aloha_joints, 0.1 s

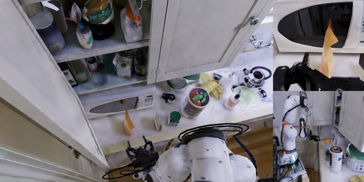R joints 19 16 23 -159 -119 98 -3, 444 128 170, 93 -31 -19, -33 -94 -10, 84. Camera 223 304 1314, 35 -29 -89, -64 -77 0
[0.326, 0.282, 0.410, -2.771, -2.085, 1.702, -0.049, 1.00]

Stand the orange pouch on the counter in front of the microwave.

[0.325, 0.280, 0.413, -2.764, -2.074, 1.711, -0.059, 1.00]
